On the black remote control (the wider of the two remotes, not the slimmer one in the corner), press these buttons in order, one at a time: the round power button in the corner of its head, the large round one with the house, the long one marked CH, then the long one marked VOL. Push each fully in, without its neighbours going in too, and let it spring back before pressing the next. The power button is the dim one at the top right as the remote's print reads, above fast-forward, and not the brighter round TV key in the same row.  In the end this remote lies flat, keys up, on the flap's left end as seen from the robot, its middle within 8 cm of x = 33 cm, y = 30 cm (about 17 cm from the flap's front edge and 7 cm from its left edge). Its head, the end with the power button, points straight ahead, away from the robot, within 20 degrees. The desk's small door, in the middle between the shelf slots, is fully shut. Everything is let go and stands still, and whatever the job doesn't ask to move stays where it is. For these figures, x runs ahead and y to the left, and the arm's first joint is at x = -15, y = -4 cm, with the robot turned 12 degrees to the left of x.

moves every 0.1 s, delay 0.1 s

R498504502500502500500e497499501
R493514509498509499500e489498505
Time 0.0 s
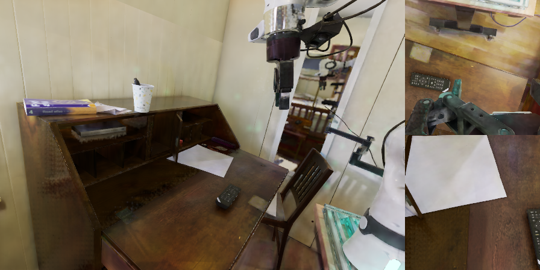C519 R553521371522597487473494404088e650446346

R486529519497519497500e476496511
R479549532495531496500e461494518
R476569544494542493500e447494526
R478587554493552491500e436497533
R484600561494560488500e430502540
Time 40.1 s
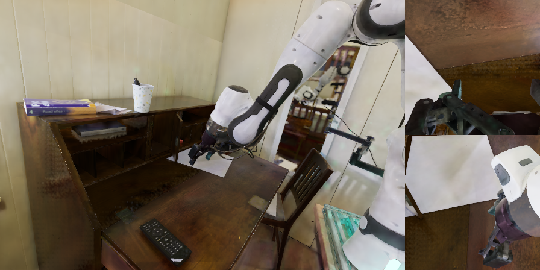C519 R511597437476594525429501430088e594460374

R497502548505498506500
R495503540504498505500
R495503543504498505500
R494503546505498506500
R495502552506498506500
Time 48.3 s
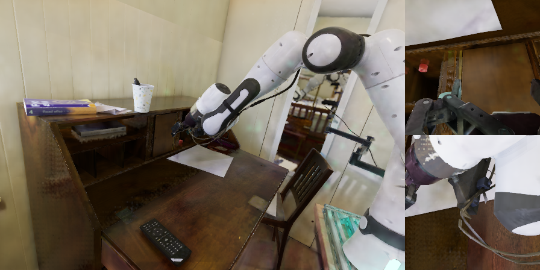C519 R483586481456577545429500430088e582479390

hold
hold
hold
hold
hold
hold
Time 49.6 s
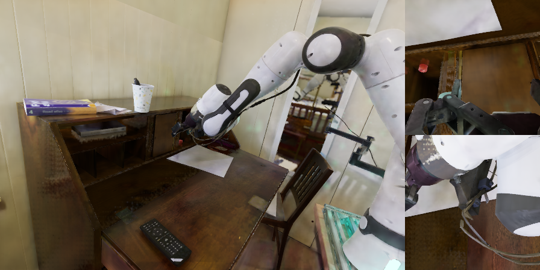C519 R483586481455577545429500430088e582479390

hold
hold
hold
hold
hold
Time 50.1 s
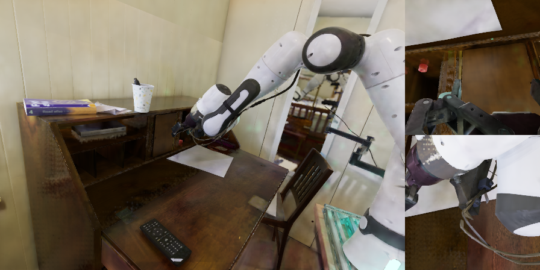C519 R483586481455577545429500430088e582479390

done
